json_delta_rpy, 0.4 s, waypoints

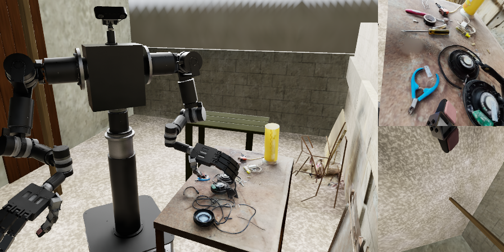R 624 -490 145, 77 13 -62, 14 -99 -4, 117, tips -37 84 167, 68 210 227, 66 239 203, 64 257 170. L 389 439 62, 64 -15 -75, -15 -99 7, 122, tips -34 -91 164, 70 -223 214, 64 -250 189, 61 -267 155. Base. Camera 1669 -318 906, -85 41 -34, 43 90 0

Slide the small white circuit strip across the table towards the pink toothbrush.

{"right": {"position": {"x": 0.5, "y": 0.5, "z": 0.0}, "thumb": {"thumb_x": 0.0, "thumb_y": 0.0, "thumb_z": -0.1}, "index": {"index_x": -0.2, "index_y": 0.0, "index_z": 0.0}, "middle": {"middle_x": -0.7, "middle_y": -0.1, "middle_z": -0.1}, "ring": {"ring_x": -0.7, "ring_y": -0.2, "ring_z": -0.1}}, "left": {"position": {"x": -99.3, "y": -20.9, "z": -7.6}, "rotation": {"roll": -1.6, "pitch": 4.6, "yaw": 1.1}, "thumb": {"thumb_x": -0.3, "thumb_y": 0.0, "thumb_z": -0.2}, "middle": {"middle_x": -0.6, "middle_y": 0.1, "middle_z": 0.0}, "ring": {"ring_x": -0.2, "ring_y": 0.1, "ring_z": 0.0}}, "base": {"forward": 0.0, "left": 0.0, "turn_left": 0.2}}
